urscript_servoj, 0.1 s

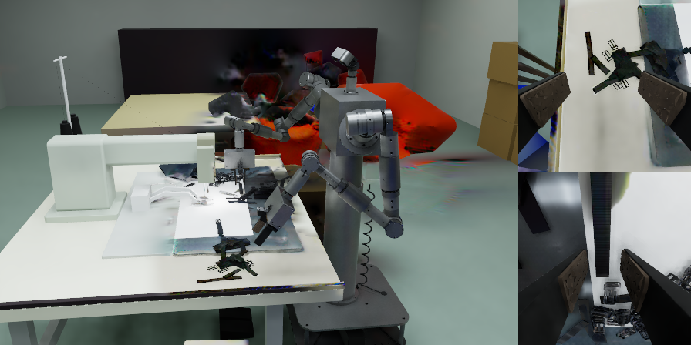R joints 118 -76 -97 -98 43 113 -54, 386 -335 20, 0 0 -100, 100 -2 0, 34. L joints 93 113 -86 -136 6 94 -11, 372 437 128, 56 -1 -83, -2 -100 1, 78. Camera 504 1777 839, -9 -93 -34, -99 10 0
servoj([2.0610, -1.3297, -1.6867, -1.7165, 0.7429, 1.9652, -0.9510]) # right
rq_move(143) # right
servoj([1.6156, 1.9641, -1.5097, -2.3673, 0.1083, 1.6466, -0.1933]) # left
rq_move(0) # left

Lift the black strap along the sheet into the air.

servoj([2.0562, -1.3317, -1.6907, -1.7118, 0.7385, 1.9551, -0.9492]) # right
rq_move(146) # right
